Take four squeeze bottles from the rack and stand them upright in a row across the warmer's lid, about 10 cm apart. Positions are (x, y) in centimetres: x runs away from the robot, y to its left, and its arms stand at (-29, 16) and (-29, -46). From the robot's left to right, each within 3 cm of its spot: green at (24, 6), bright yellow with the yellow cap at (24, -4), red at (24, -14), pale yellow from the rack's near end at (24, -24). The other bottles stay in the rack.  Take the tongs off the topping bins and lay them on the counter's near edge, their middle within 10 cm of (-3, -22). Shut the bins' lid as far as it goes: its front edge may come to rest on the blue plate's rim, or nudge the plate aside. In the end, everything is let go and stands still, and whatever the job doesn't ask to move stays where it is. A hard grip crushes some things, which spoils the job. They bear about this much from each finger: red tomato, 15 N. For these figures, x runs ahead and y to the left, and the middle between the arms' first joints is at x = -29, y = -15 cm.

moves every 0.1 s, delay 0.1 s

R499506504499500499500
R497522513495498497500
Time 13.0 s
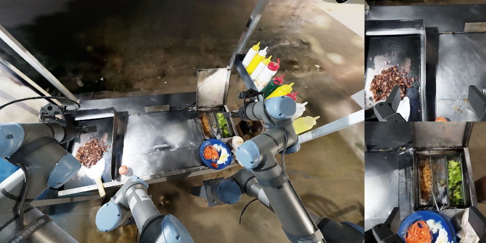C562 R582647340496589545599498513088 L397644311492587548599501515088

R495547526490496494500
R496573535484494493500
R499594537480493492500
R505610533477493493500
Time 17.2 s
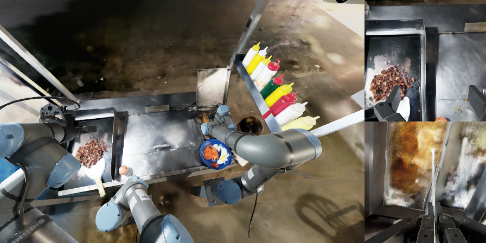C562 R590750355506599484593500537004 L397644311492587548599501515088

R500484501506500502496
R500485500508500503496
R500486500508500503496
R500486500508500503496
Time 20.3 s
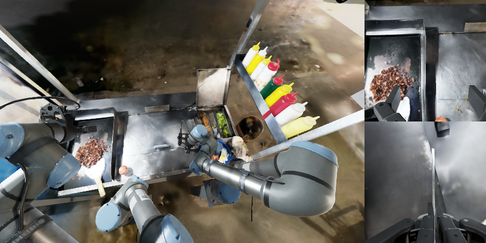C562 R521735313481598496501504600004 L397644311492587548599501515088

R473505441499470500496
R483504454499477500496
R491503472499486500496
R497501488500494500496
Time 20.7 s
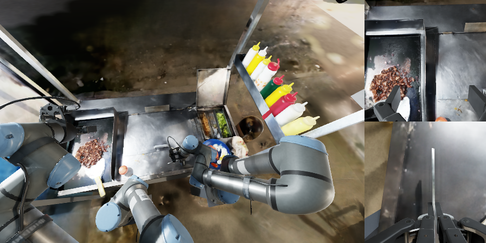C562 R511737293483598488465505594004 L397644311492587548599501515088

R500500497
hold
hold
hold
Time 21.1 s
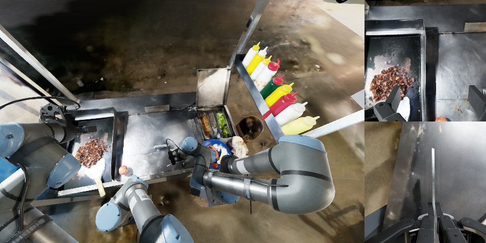C562 R511737292484598488462505592004 L397644311492587548599501515088

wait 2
R500506500
R500512500
R500511500
R500510500
R500510500
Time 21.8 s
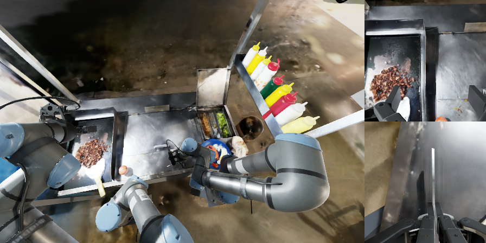C562 R511740291484598488462505592004 L397644311492587548599501515088

R500510500
R500508500
R499507500
R500505500500500500540
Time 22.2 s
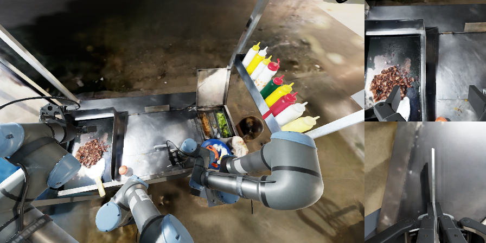C562 R511743291484598488462505592004 L397644311492587548599501515088

R500502500500500500540
R500500500500500500540
R500500500500500500539
R500500500500500500527
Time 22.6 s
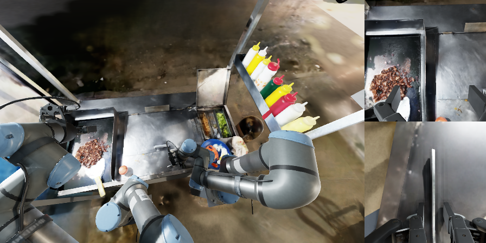C562 R511744291484598488462505592034 L397644311492587548599501515088

R500500500500500500514
hold
hold
hold
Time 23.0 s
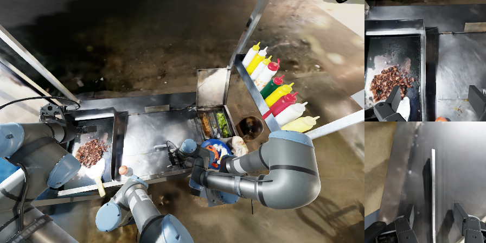C562 R511744291484598488462505592055 L397644311492587548599501515088

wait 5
R500494500
R500488500
R499483501
R499483501
R499483501
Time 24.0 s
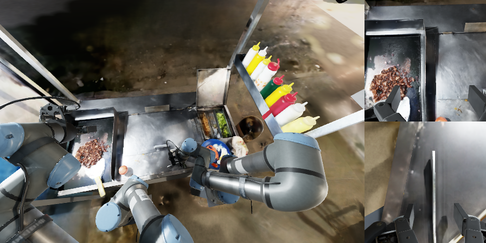C562 R511740291484598488462505592055 L397644311492587548599501515088

R499483500
R499489500
R499495500
hold
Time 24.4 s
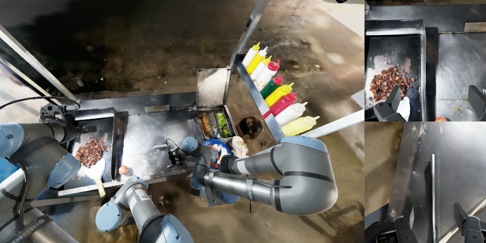C562 R511735291484598488462505592055 L397644311492587548599501515088

hold
R498499503
R495497509501500499500
R491495519503501497500
R488492530504501495500
R486490540506501493500
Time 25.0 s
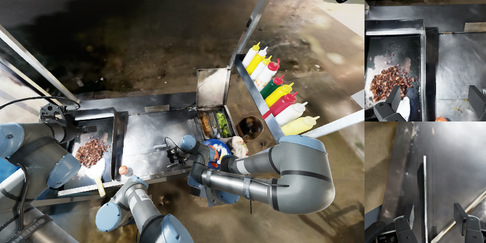C562 R509734296486599490462504593055 L397644311492587548599501515088

R484488550506500491500
R484486558507500489500
R485484567507500488500
R488483574508500486500
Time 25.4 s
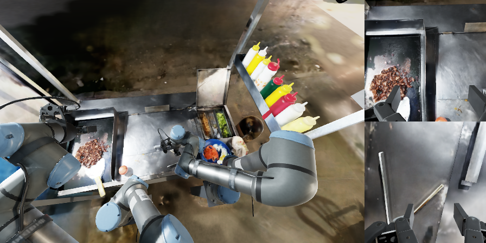C562 R503729315498600498463501593055 L397644311492587548599501515088

R491482581508499485500
R496481586507498483500
R502480589506498482500
R508479592505498481500
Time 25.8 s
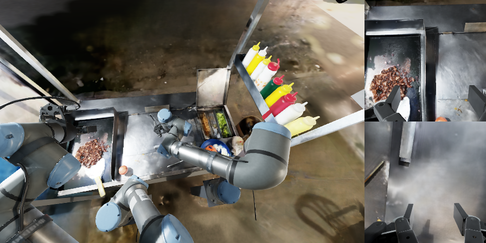C562 R500722344517598508461499592055 L397644311492587548599501515088

R514479593504498481500
R520480593503497480500
R526481591502496480500
R531482588500496480500
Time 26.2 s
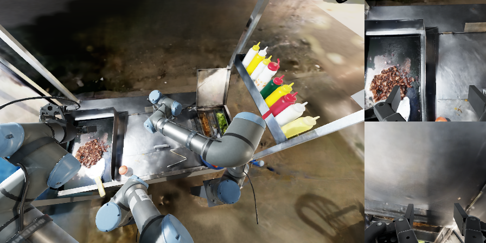C562 R505714379540590514459504591055 L397644311492587548599501515088

R536483583499496480500
R540484578497497480500
R543486572497496481500
R545487566496497483500
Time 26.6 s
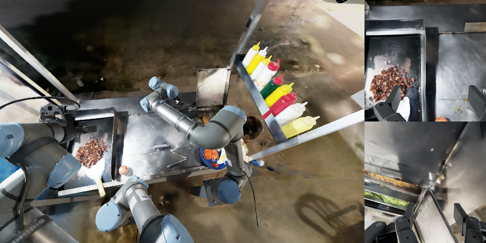C562 R518708409561578515457517589055 L397644311492587548599501515088

R544490558495496484500
R542491550495497486500
R539493543495497488500
R535494535496498490500
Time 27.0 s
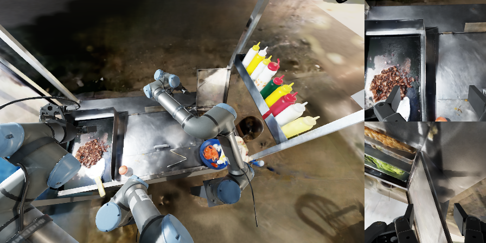C562 R533703430575565514457530585055 L397644311492587548599501515088

R529496528496498491500
R522497519497499493500
R514499511498499496500
R507500505
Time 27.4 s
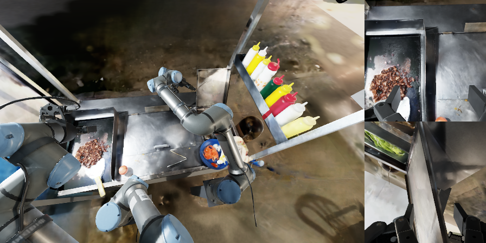C562 R543701439581558513459538583055 L397644311492587548599501515088

R502501501
hold
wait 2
R506504501
R510507502
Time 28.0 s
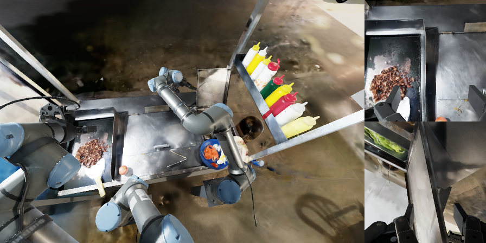C562 R544702440581557514459538583055 L397644311492587548599501515088

R514509502
R514507502
R514507502
R513507503
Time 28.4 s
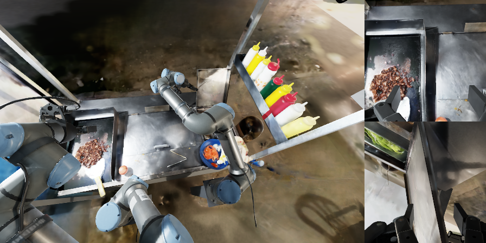C562 R548705441581557513459539583055 L397644311492587548599501515088

R513507502
R514507502
R512503497502502501475
R510499493505504501475
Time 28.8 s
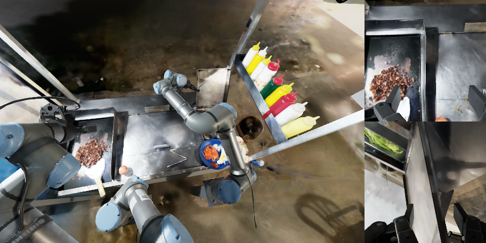C562 R553708441581557513459539583055 L397644311492587548599501515088

R505494488507505501473
R504492487507505501489
R502491486507505501500
R502491486508505502500
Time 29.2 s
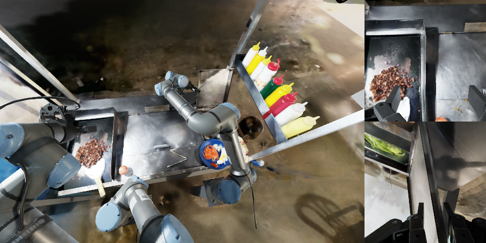C562 R555707437581557513464531588028 L397644311492587548599501515088

R502492485508505501500
R502493485508505502500
R502494485507505501495
R502494485507505502495
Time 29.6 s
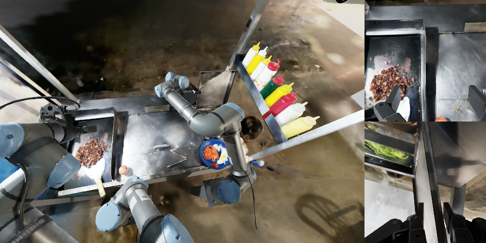C562 R555705432581557513469522593028 L397644311492587548599501515088

R503495485507505501495
R503495484507505501500
R502496484507505501500
R502496485507505501500
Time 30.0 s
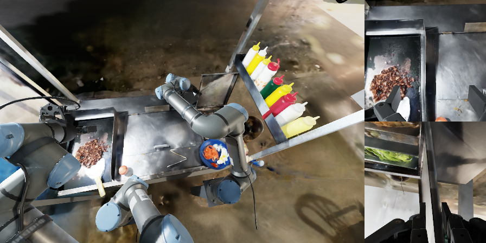C562 R556703427581557513475513596023 L397644311492587548599501515088

R502497485508505502500
R502498484508505502500
R502498484507505502500
R502499484507505501500
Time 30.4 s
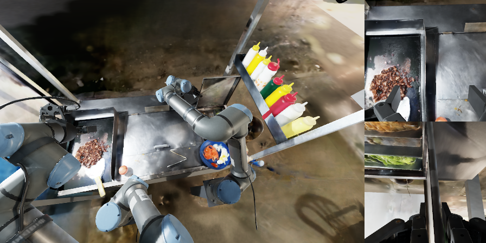C562 R557703421581557513481503598023 L397644311492587548599501515088

R503499484507505501500
R503500484508506501500
R503501485508506501500
R502502485508506502500
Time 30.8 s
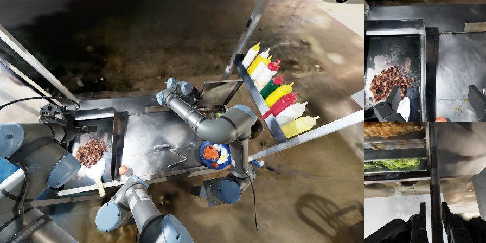C562 R558703415581557513488494599023 L397644311492587548599501515088

R502502484508505502500
R502502484508505502500
R503503485508505501500
R503504486508506501500
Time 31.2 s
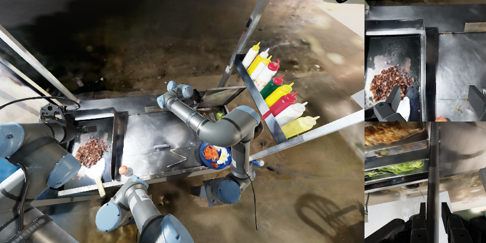C562 R559704410581557513495484599023 L397644311492587548599501515088

R503504486508506502506
R503505486508506503506
R503506486508506503508
R503506486508506503500
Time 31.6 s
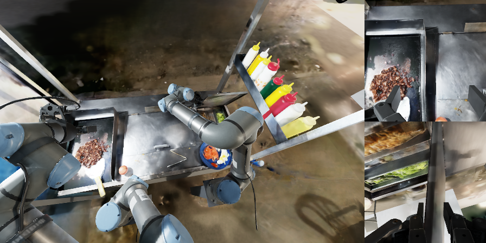C562 R561706404580558513503474597029 L397644311492587548599501515088

R503507487508506503505
R503507487508506504500
R503507487508506504500
R503507487508505504500
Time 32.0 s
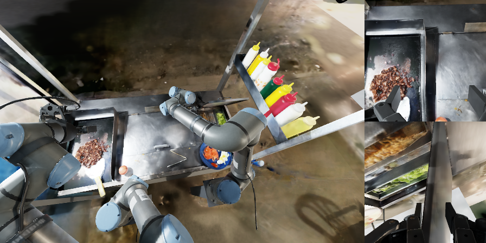C562 R562709400579560512512465593034 L397644311492587548599501515088

R503508488508505503500
R504509488507506503500
R504509489507506503504
R503509489507506503500
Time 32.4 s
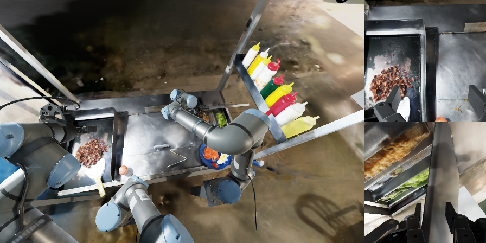C562 R563713395577562512520457588034 L397644311492587548599501515088

R503510490508506503507
R503510489508507503500
R503510490508507504500
R503510490508507503500
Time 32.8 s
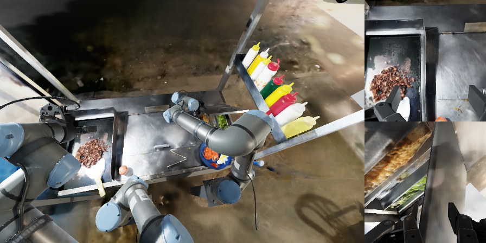C562 R564717391576564512529450581041 L397644311492587548599501515088

R503511491508506503500
R504512491508507503500
R503512492508507504500
R503512492508508504500
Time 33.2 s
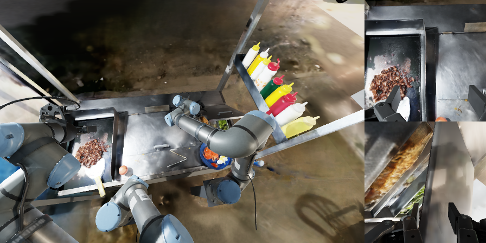C562 R565721387575566512538444573041 L397644311492587548599501515088

R503512493509507503500
R504512493509508503500
R503512493509508503500
R502512493509508503500
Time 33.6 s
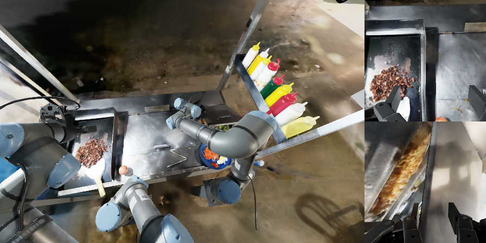C562 R566726385573567512547438563041 L397644311492587548599501515088

R502513494509508503506
R501513494509508503506
R501513495509509504505
R501515494509509503500
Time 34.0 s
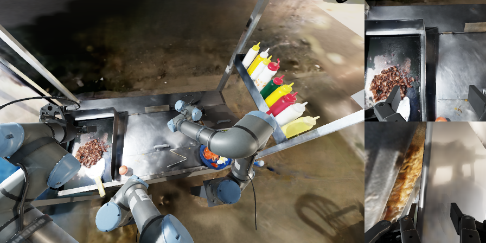C562 R567731382571569512556434550047 L397644311492587548599501515088

R501514495508509503500
R501513496508508502500
R500511497508508502500
R501511497508508502500
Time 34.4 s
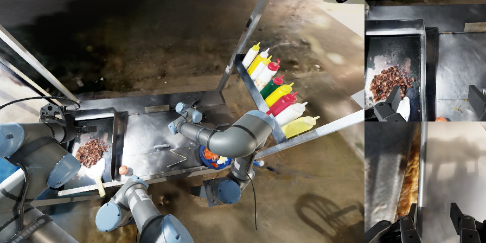C562 R567736380570570511563431536047 L397644311492587548599501515088

R498508498506506501500
R495505498504503501500
R492502498
R491500499
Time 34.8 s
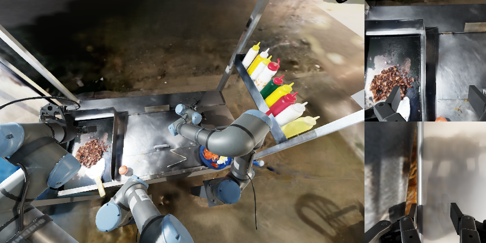C562 R566739379570571511566430527047 L397644311492587548599501515088

R491499499
R490499499
R490496499
R490493499
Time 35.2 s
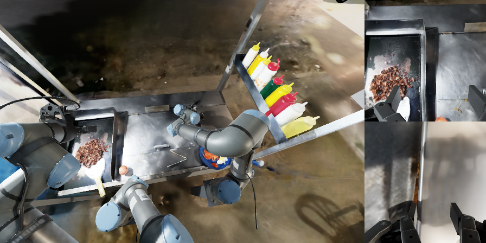C562 R563738379570571512566430527047 L397644311492587548599501515088

R492489499500500500519
R493486499500500500519
R494484500500500500519
R494484500500500500507
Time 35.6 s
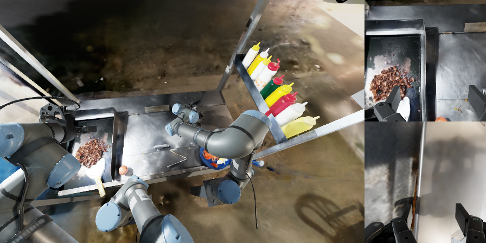C562 R560735378570570511566430527063 L397644311492587548599501515088

R495484500
R495484499
R497489500
R498495500
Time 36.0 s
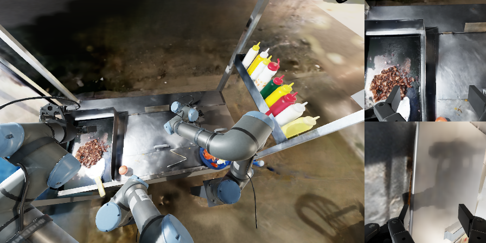C562 R558729378570570511566430527066 L397644311492587548599501515088

hold
hold
R501495503500501502500
R504483510499503505500
R512465520498507510500
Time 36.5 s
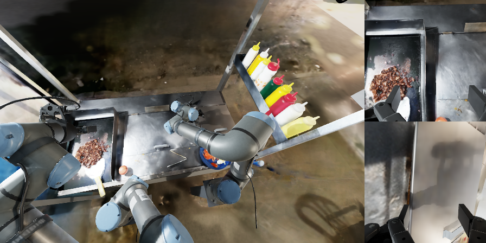C562 R558728379569571511567431527066 L397644311492587548599501515088

R521444529498510515500
R533423534498511519500
R545403535500511523500
R558385530503511525500
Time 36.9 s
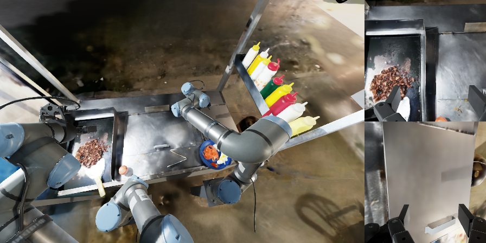C562 R567706389555584502582446519066 L397644311492587548599501515088

R570369520507510526500
R548413508505506516500
R552409497507504516500
R560393485510504517500
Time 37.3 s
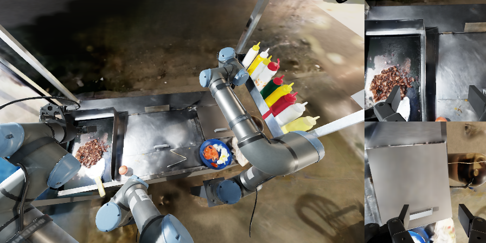C562 R588667396530595503595470507066 L397644311492587548599501515088

R554405487510503515500
R548411476511502512500
R549405464512501511500
R544416467511502509500
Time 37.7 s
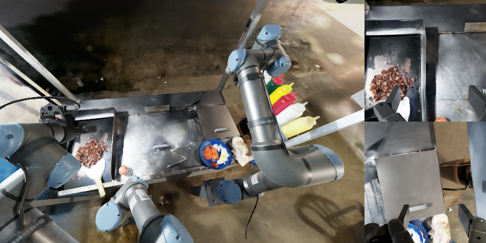C562 R607632389512598515599488501066 L397644311492587548599501515088

R534429464510501507500
R530434461511500506500
R533422454513500506500
R518454470508500503500
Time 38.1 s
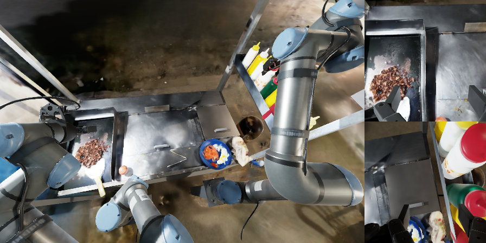C562 R621602375503595530600498499066 L397644311492587548599501515088

R508481487503500501500
R502496496
hold
hold
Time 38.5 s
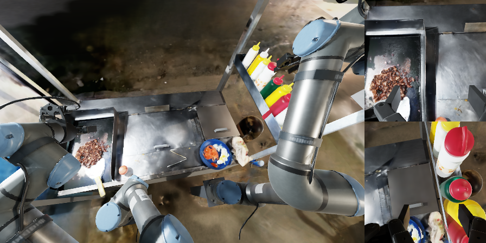C562 R624594369501594534600500499066 L397644311492587548599501515088

hold
R505502502
R510504505
R514505507
R513505508
R513505508
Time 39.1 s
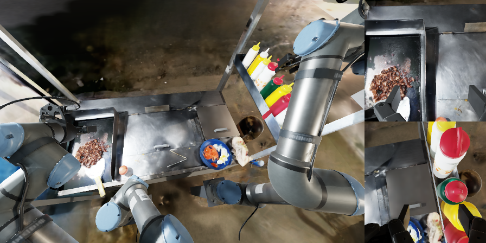C562 R627595371501594534600500499066 L397644311492587548599501515088

R513506508
R513506508
R513506508
R513505508
